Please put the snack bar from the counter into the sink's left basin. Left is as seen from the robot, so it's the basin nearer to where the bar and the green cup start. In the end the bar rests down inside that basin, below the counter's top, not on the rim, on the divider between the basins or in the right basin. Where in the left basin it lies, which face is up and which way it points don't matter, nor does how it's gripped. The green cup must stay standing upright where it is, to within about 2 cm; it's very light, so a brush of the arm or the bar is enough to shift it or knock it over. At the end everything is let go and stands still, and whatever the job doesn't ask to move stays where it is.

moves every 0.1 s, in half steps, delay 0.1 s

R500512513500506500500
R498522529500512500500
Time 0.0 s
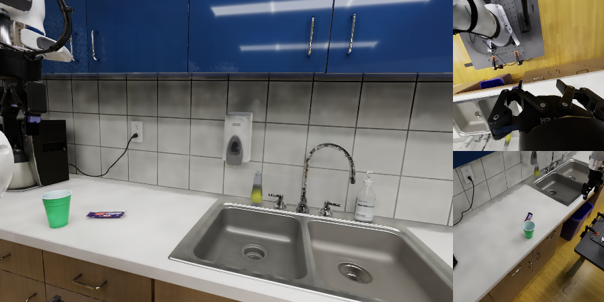C508 R392517367502600491410506543087e410441255

R497548564503522499500
R499572595503528499500
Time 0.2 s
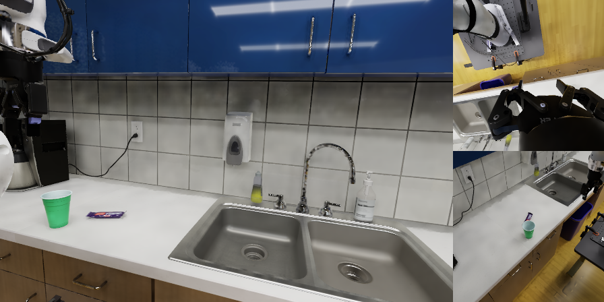C508 R392518370502600492411505546087e409439258

R498594619503536499500
R497606634500540500500
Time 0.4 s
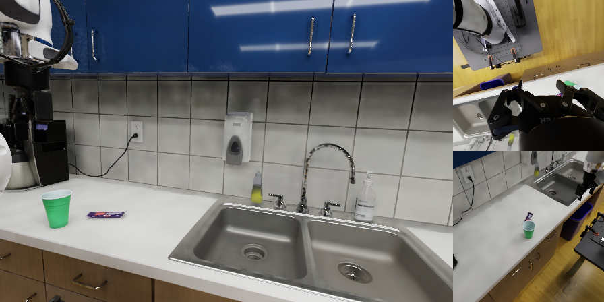C508 R392524377502600494415505553087e408437264

R495610642500546500500
R493606650500548500500
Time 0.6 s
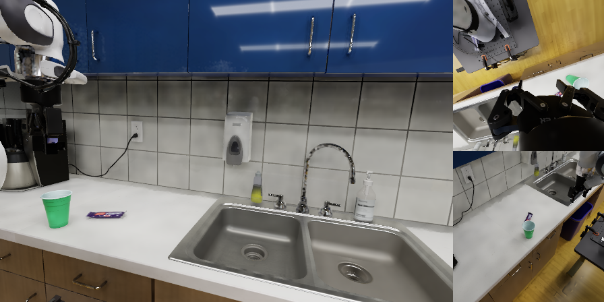C508 R392533386501600495421504561087e408433275

R493604655500550500500
R492602656500550500500
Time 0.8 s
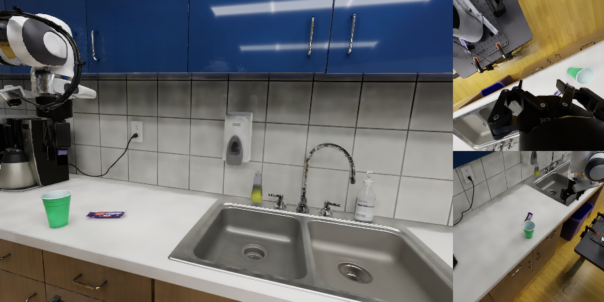C508 R392540396501600495429504570087e409431288

R489604657502552501500
R489604657502552501500
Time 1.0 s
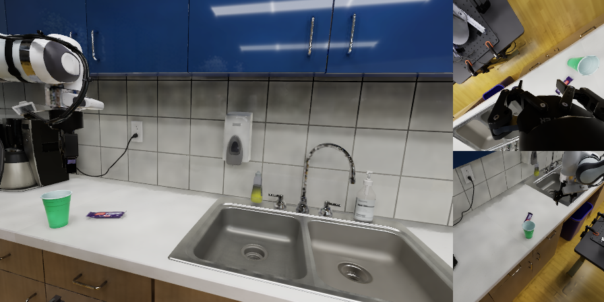C508 R392547406501600496438504579087e412431302

R486606658504552502500
R486608658503552504500
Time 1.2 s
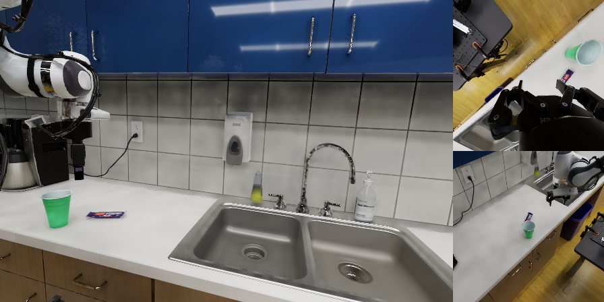C508 R392555416502600497449503586087e417433315

R488610659503550504500
R490610660503548504500
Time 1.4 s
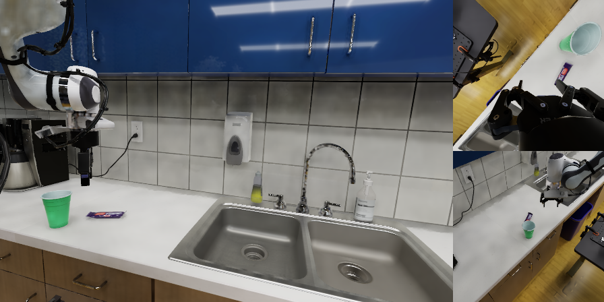C508 R391562426501600498460502591087e421437328

R491612658504544502500
R489614657503540499500
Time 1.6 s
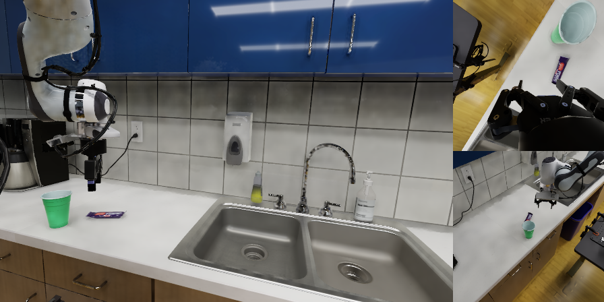C508 R391570436499600498470501595087e424444340

R488608646503534499500
R491602636503528499500
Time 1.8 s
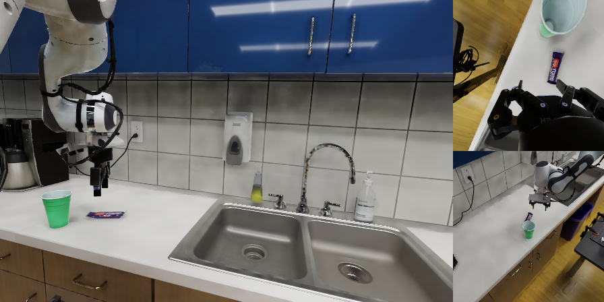C508 R391578446499600499478501598087e425451349

R494588614504520497500
R498576598502512496500
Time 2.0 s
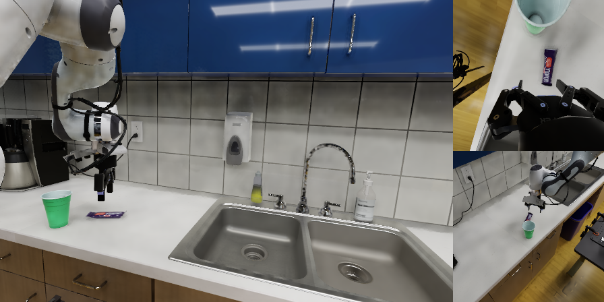C508 R390585454498600499484501599087e424459356

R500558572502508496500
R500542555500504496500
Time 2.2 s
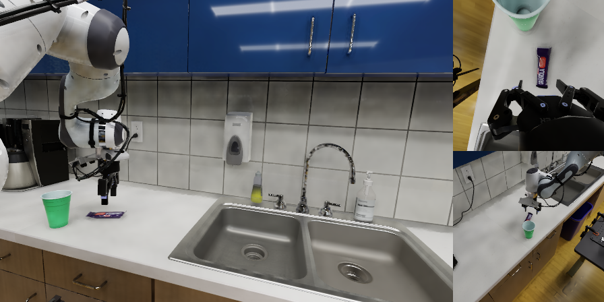C508 R389590459498600500485500599087e424465361

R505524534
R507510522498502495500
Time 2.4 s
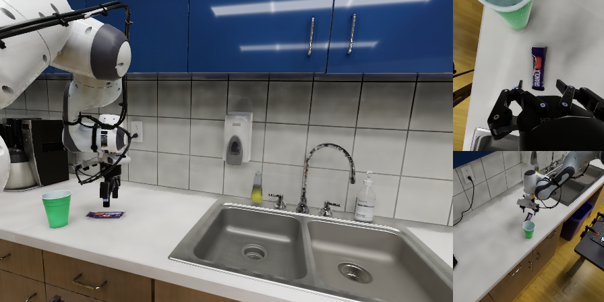C508 R389593462497600500486499599087e423468363

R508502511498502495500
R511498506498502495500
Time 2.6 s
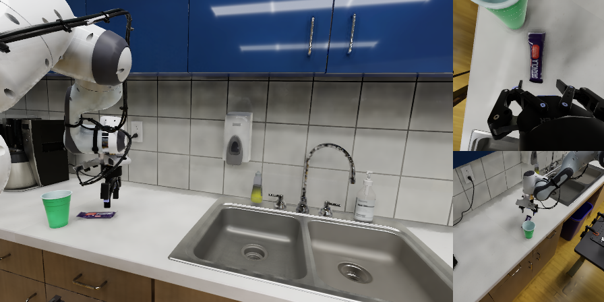C508 R389593463497600500486499599087e423469364

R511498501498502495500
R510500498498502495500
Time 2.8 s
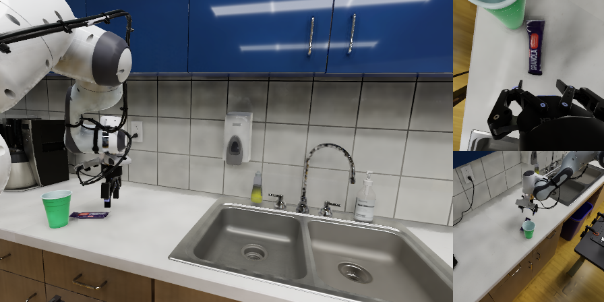C508 R389593464497600500486499599087e423469364

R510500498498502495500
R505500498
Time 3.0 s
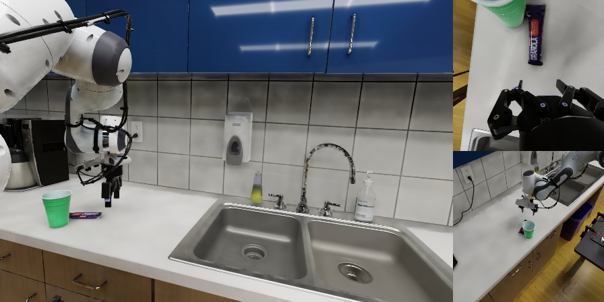C508 R390593464499600500486500599087e423469364

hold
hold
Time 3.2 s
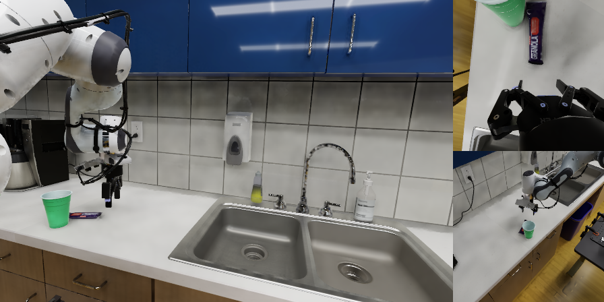C508 R390593463500600500487500599087e423469364

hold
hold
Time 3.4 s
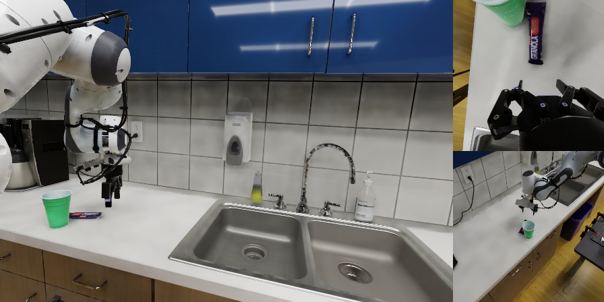C508 R390593463500600500487500599087e422469364

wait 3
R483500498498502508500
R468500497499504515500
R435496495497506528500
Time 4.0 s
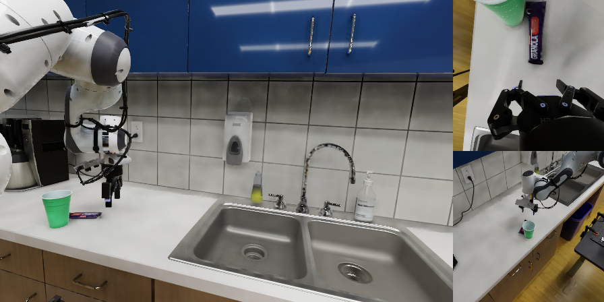C508 R389593463500600500487500599087e422470364

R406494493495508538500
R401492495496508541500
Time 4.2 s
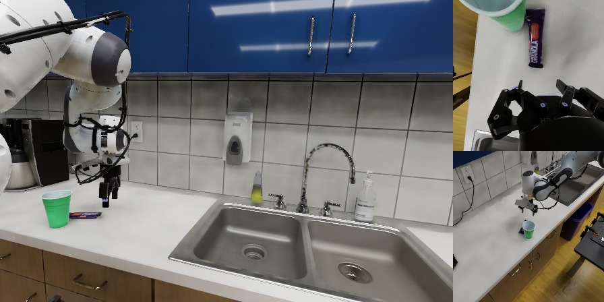C508 R384593462494600498489501599087e423470365

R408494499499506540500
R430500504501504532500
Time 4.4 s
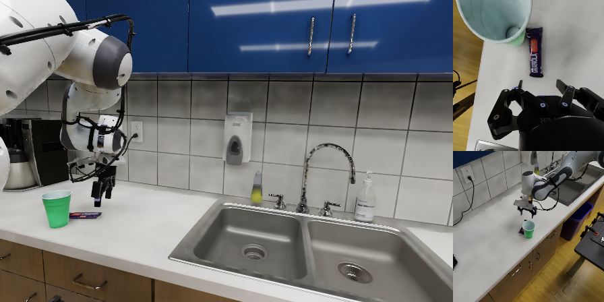C508 R377592461486599496492502600087e424471365

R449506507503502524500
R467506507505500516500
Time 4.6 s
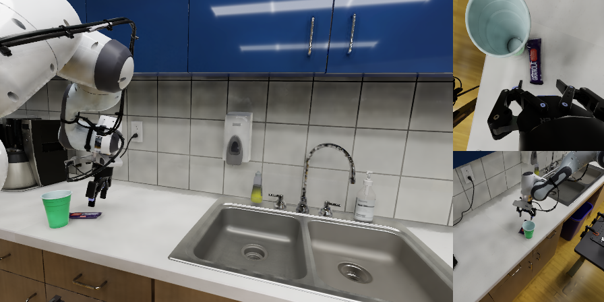C508 R374592461481598496493503600087e424471365

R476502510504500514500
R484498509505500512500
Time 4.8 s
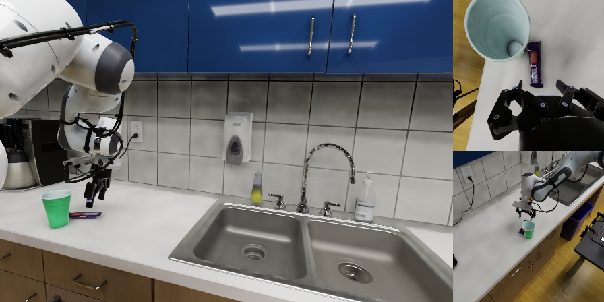C508 R373593461481598496493503600087e424472366

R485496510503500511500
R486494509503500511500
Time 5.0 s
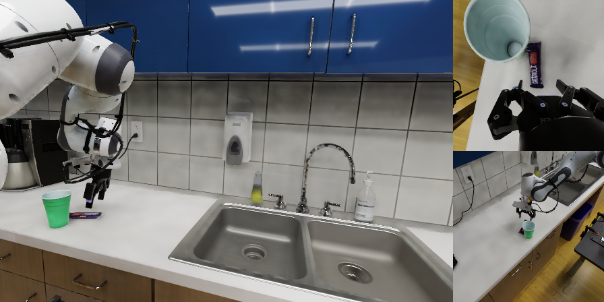C508 R372593461480598496493502600087e424472366

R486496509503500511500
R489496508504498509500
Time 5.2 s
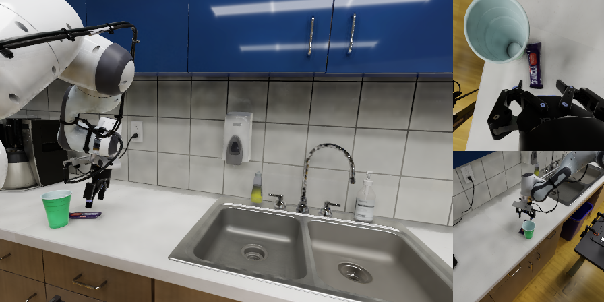C508 R372593461478598497493502600087e424472366

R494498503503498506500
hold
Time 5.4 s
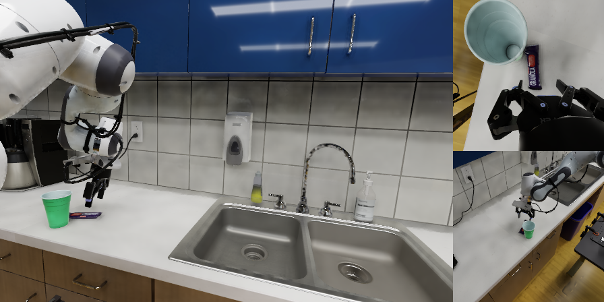C508 R371593462476597498493500600087e425473366

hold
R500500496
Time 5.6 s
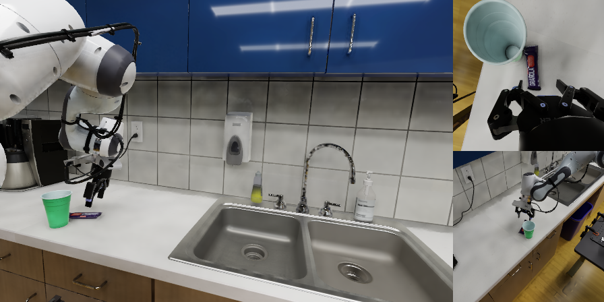C508 R371593462476597498492500600087e425473366

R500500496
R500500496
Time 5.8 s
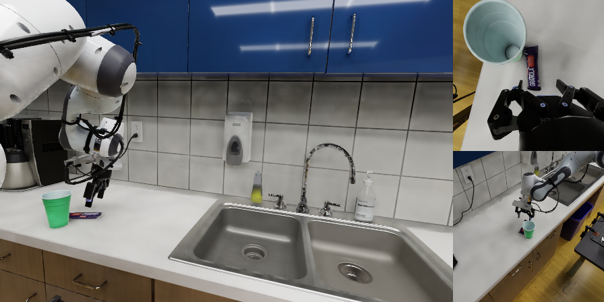C508 R370593462475597498492500600087e425473366

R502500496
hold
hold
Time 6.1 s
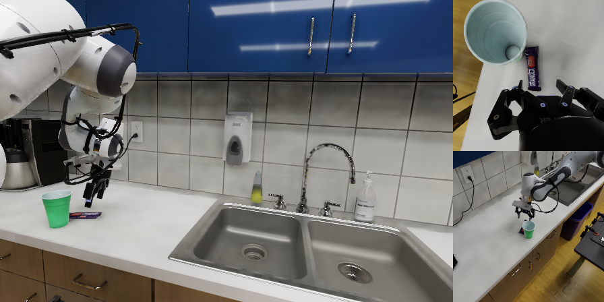C508 R371593462476597498492500600087e424473366

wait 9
R501516494501500485500
R503536490502500471500
R503554490502500458500
R499562493504502450500
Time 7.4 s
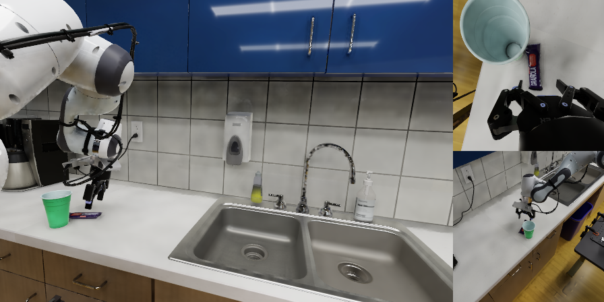C508 R371597460483599498491501600087e421473366

R497554501505502462500
R500542509504502475500
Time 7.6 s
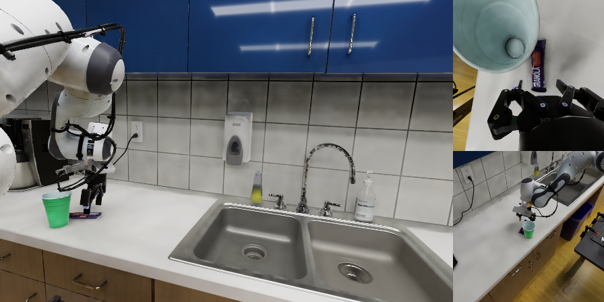C508 R371601459494600499491501600087e416473366

R505528516503502486460
R512522520502504492460
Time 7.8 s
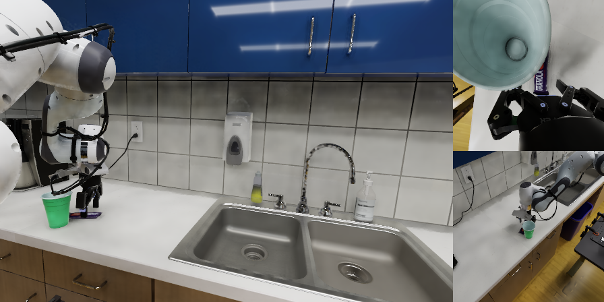C508 R370602458497600499491501600084e413474366

R509520521501504494460
R504518518501504494460
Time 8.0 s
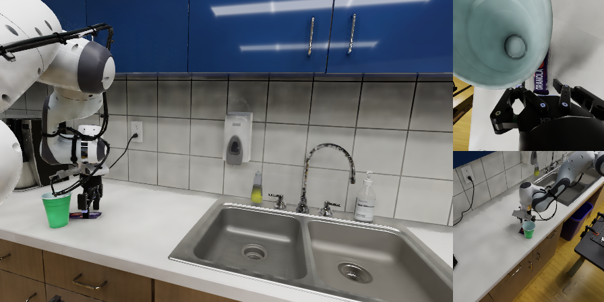C508 R371602458498600499491501600065e413474366

R498518517501502494460
R497518514500502496460
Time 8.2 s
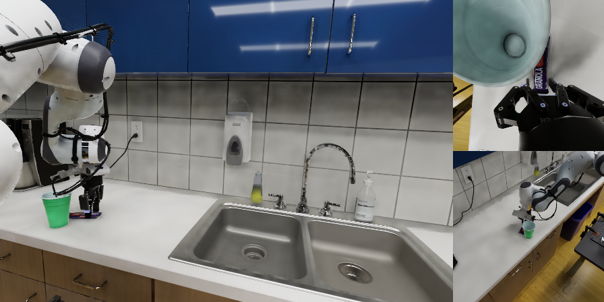C508 R372602459498600500491500600046e413474366

R496518512500502496460
R496514507499502497463
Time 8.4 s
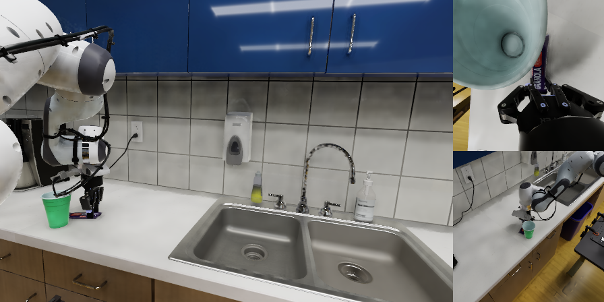C508 R371603460499600500492500600034e413475367

R498512504499500497465
R500512500498500499466
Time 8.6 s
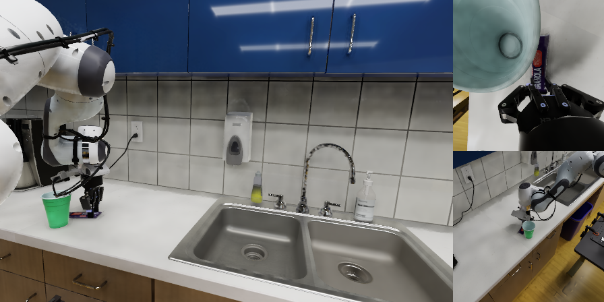C508 R371603461499600501492499600034e412476367

R501512498496500498466
R499512497
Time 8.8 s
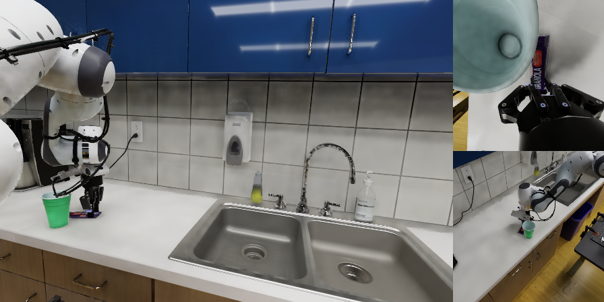C508 R371603461499600501492499600034e412476367

R499512497
R500512496
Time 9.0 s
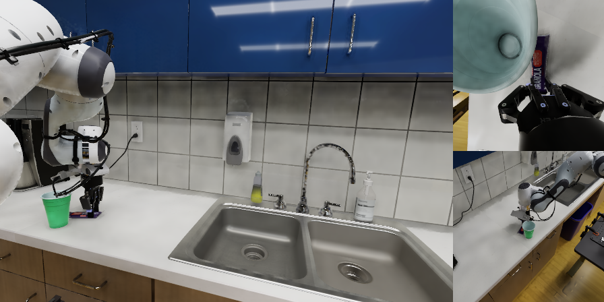C508 R371603461500600500492500600034e412476367

R500512496
R505498503
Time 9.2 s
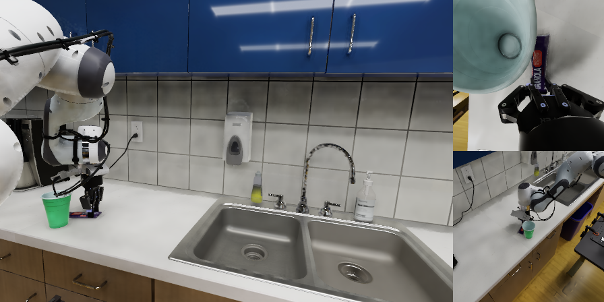C508 R371603461500600500492500600034e412476367

R510484510
R520454526
R529422540
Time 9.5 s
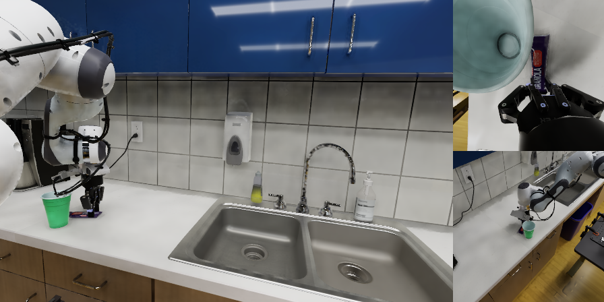C508 R372602462500600500493500600034e412476368

R535398550
R536384551
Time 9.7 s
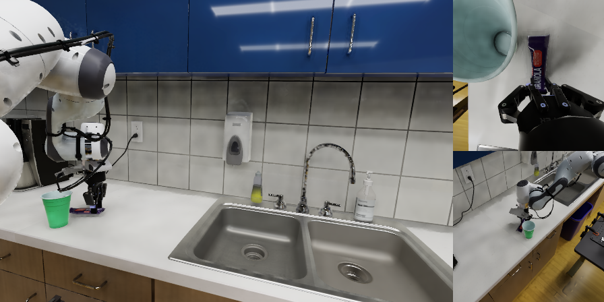C508 R374597467501600501494499600034e413476368

R528396537
R517412523497496505490
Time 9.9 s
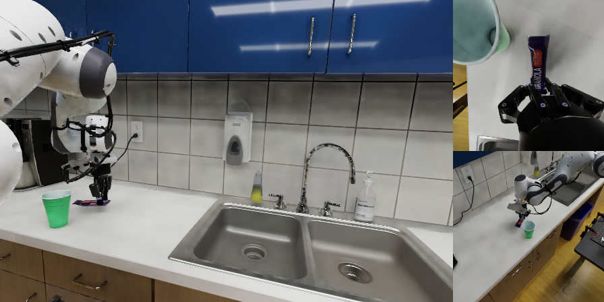C508 R378590472503600502494499600034e413476367

R504442505496494507490
R498464492494494506490
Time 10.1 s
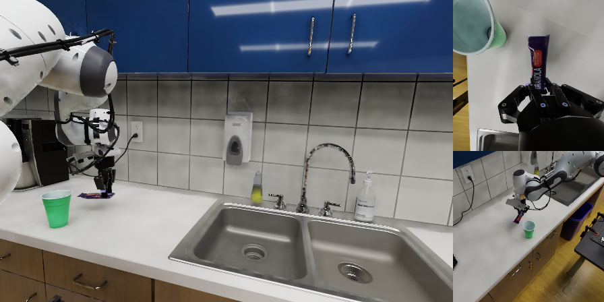C508 R379585474503600502495498600034e414476367

R495478484494494506490
R493480483494496506490
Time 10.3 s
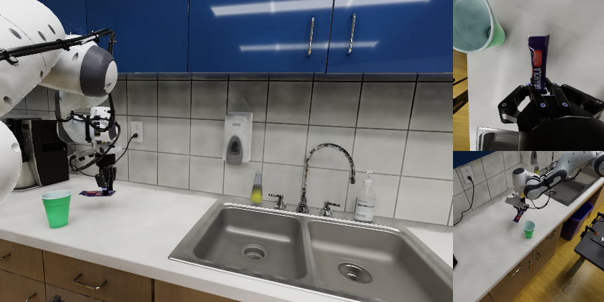C508 R379585474503600502494498600034e414475367

R493482483494496506490
R493482483494496506490
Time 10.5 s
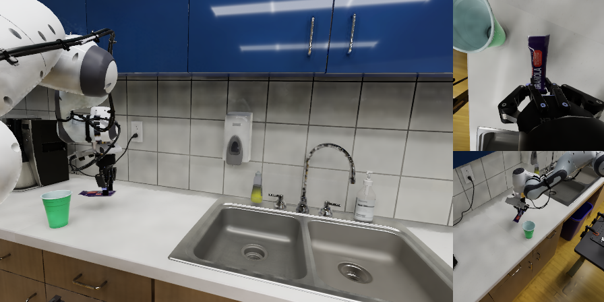C508 R379585474502600502494498600034e414475367

R495480484494496506490
R499482488
